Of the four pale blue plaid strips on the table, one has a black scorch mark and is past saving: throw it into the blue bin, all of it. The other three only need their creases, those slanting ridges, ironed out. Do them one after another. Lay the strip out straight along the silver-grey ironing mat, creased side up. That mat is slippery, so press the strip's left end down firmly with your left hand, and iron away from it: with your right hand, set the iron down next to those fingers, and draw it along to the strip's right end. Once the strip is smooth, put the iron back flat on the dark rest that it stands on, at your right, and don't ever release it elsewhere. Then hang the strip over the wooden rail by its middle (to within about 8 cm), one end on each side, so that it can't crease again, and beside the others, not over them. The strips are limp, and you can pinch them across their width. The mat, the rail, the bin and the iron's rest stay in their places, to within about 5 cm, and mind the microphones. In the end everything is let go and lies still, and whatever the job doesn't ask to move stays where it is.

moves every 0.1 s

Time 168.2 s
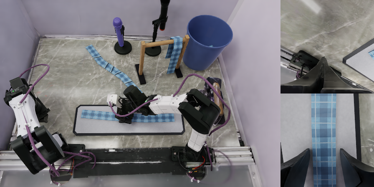C561 R481743350428570503502498600052 L396726341486598512574503567000

R503503499499500499469
R503503499499500499485
R503503498499500499485
R503503498499500499485
R503503498
R503503499
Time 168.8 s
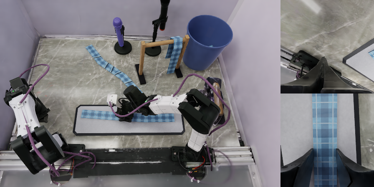C561 R481743351428570503502498600044 L396726341486598512574503567000

R503503498
R503503498
R502502498
R503503498
R502503498
R502503498
R503493498499502499490
R503483499500505500490
R508461504502510503490
R513440509504515505490
R518421518507519509490
R521413527509521511490
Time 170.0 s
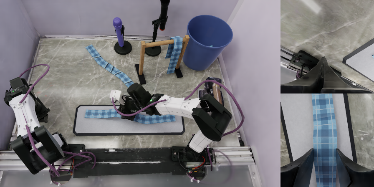C561 R485730351427567512513496599044 L396726341486598512574503567000

R527418533509522510490
R532422538508523509490
R532420540508523510490
R520434530508517509490
R521431528509516510490
